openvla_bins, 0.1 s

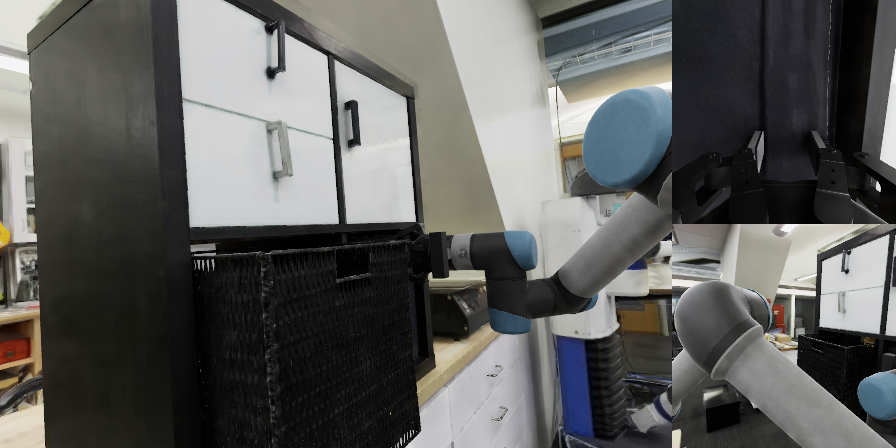R 125 71 932, -81 8 58, -7 -100 4, 38. Camera 370, -7 -100 4

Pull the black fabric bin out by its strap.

134 127 123 128 128 128 0
